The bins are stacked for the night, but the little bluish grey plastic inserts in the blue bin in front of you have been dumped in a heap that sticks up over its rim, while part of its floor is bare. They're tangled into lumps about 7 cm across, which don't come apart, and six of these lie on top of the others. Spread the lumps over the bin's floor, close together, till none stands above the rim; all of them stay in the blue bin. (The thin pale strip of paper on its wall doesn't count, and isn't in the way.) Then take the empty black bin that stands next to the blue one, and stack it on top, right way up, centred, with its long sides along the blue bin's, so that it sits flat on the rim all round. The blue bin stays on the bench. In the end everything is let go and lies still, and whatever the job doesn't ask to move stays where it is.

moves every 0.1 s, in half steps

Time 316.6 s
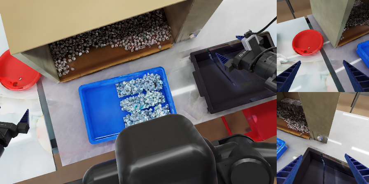C581 R585724331448557564576497565104e634642234 L389726270508556582599501490103e420698161

R496498501499502502500e500502500
R486496506500504506500e501506503
R470492514502508513500e503514505
R457490518500512519500e504522508
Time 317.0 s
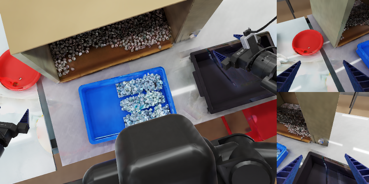C581 R582723333448553566579502561104e634644235 L389726270508556582599501490103e420698161

R442488517499514525500e503528511
R432486516497514529500e502532515
R425492512492516531500e502534521
R418496508488518532500e500536527
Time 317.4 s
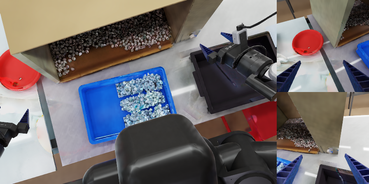C581 R568721336446545571584522550104e634650238 L389726270508556582599501490103e420698161

R411502497482516532500e497536530
R402510484476512530500e495536536
R400518471471508525500e492536539
R397524455467504519500e489532543
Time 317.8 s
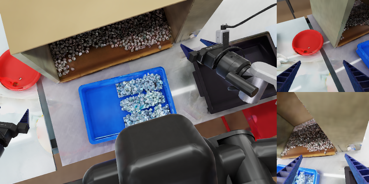C581 R550724332444548568582546535104e633657246 L389726270508556582599501490103e420698161

R398528438464500516500e486528544
R401530423463496511500e486524546
R411530409463492505500e484518545
R422528400463488499500e482512545
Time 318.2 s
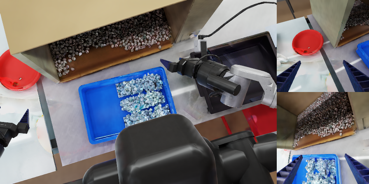C581 R531731316440561551578559522104e630661255 L389726270508556582599501490103e420698161

R436526398466484495500e482508543
R450522400471484493500e482506536
R466520409473484492500e484504531
R477514421479486493500e488500526
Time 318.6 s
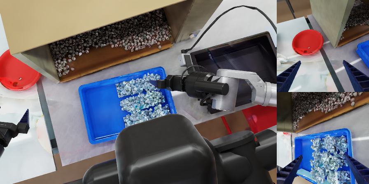C581 R523736297439573530579559517104e627662262 L389726270508556582599501490103e420698161

R488510444485490493500e490498518
R494506465491494495500e494498511
R497502489e496500505
R499500496
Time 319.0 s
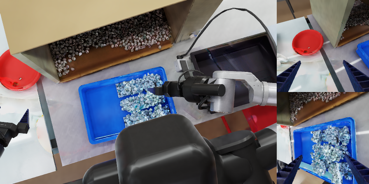C581 R521737291440576524580558517104e625662264 L389726270508556582599501490103e420698161

hold
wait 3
R499504497496500492500
R497508495493502487500
R488516490488502473487
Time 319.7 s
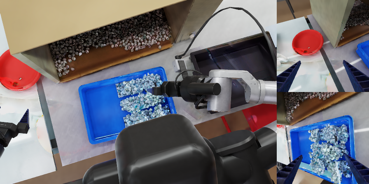C581 R522739290447582521585551514101e621666268 L389726270508556582599501490103e420698161

R488526484480502458487
R480524485479502454482
R480526485476504449488
R482526484476504450485
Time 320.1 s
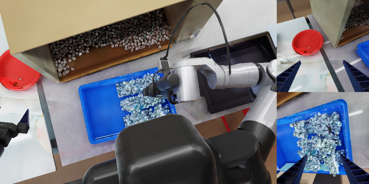C581 R519745285479598506598520505079e599679286 L389726270508556582599501490103e420698161

R485526487479502454490
R490520491486502466491
R493512496492502479500e441478528
R498506499497502491500e476474517
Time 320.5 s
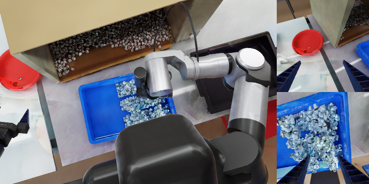C581 R517748283500600497600500502068e581680293 L389726270508556582599501490103e420698161

hold
hold
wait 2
R503516499
R504534499
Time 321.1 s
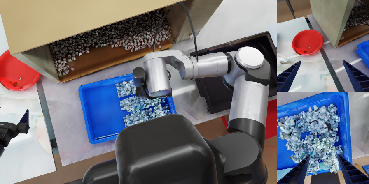C581 R517750283501600497600499502068e580679293 L389726270508556582599501490103e420698161

R507554498
R505564497e502514494
R504554495e499508497
R504536499
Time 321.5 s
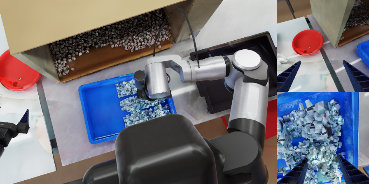C581 R518761283501600497600499502068e581682292 L389726270508556582599501490103e420698161

R502528501
R501526498
R501516498498498499460
R499506497498498499460
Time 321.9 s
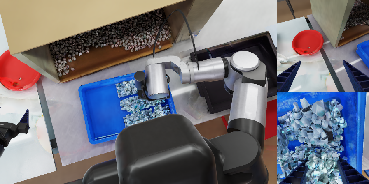C581 R519765284501600497600499502059e581683291 L389726270508556582599501490103e420698161

R499502497500500500460
R499502497500500500460
R499502497500500500460
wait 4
R499484497
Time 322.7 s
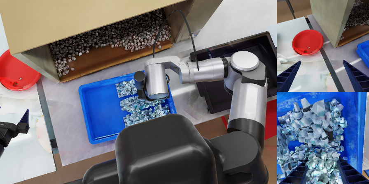C581 R519765283502600497600499502059e580682292 L389726270508556582599501490103e420698161

R499466497
R496430501
R494406500
R463424484501494503490
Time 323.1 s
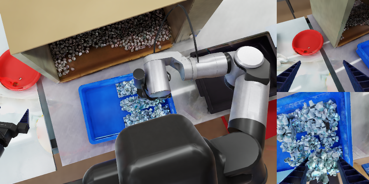C581 R517752282502600496600498502059e578678294 L389726270508556582599501490103e420698161

R437454466501488503490
R412482441499484502490e401488515
R400498433499484502490e382488507
R394504429500482500490
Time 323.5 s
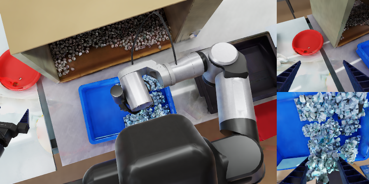C581 R499748269501600496599500513059e559676295 L389726270508556582599501490103e420698161

R396504431500482500490
R404514438500484500490
R412524445500484500490
R444550465500490500490e439502473
